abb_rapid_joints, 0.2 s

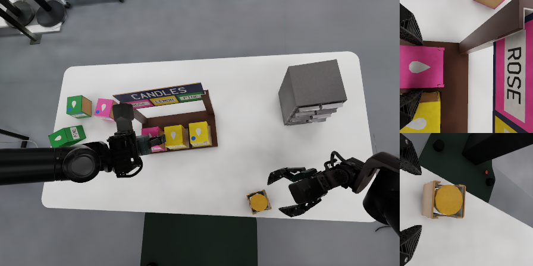R joints -96 -66 144 -77 -32 -42 52, 299 -312 52, -26 59 -76, 92 40 0, 76. L joints 77 152 47 -107 154 -11 52, 480 102 68, 37 4 -93, 13 -99 0, 68. Camera 305 -201 861, 24 16 -96, 4 -99 -15
T_ROB_R: MoveAbsJ [-96.0,-66.1,144.1,-76.8,-32.4,-42.2,51.9], vmax, fine, tool0;
T_ROB_R: g_MoveTo 75.8;
T_ROB_L: MoveAbsJ [77.3,152.2,47.0,-106.9,154.3,-10.8,51.9], vmax, fine, tool0;
T_ROB_L: g_MoveTo 68.4;

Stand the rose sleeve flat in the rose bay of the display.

T_ROB_R: g_MoveTo 76.2;
T_ROB_L: MoveAbsJ [77.3,152.2,47.0,-106.8,154.2,-10.7,51.8], vmax, fine, tool0;
T_ROB_L: g_MoveTo 76.9;
